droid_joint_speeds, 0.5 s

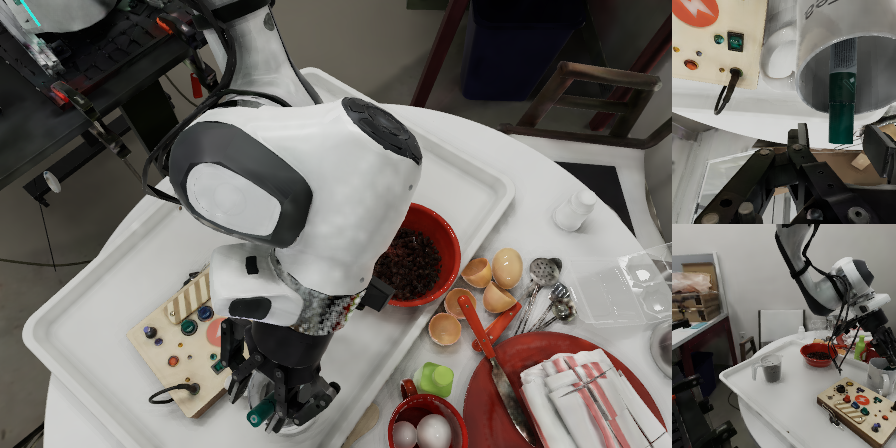R joints 1 53 -16 -90 -40 142 109, 681 -244 130, 4 -59 -81, 100 9 -2, 43. Camera 782 -222 659, -31 34 -89, 75 66 -1

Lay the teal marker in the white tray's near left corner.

[0.01, 0.00, -0.01, 0.00, 0.00, -0.01, 0.01, 0.47]
